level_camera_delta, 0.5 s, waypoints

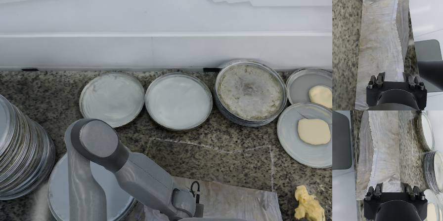R 434 1164 78, -17 69 71, 10 -70 71, 52. L 80 1142 130, 17 98 4, -12 6 -99, 54. Camera 1268, 0 89 46, 100 0 0

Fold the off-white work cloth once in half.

R503432517500500499537 L504431521501500499535
